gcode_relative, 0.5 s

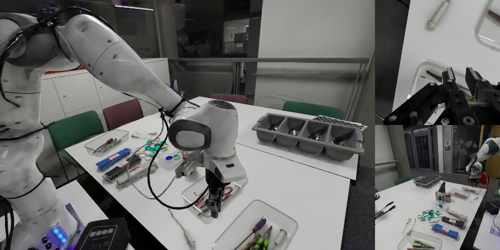R 366 -439 142, -10 -1 -100, 96 28 -10, 23. Camera 27 -674 627, 65 64 -41, 68 -73 -7

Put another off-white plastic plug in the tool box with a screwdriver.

G91 G1 X-37.3 Y35.7 Z-30.5 A0.3 B-2.3 C-17.4 S23.4
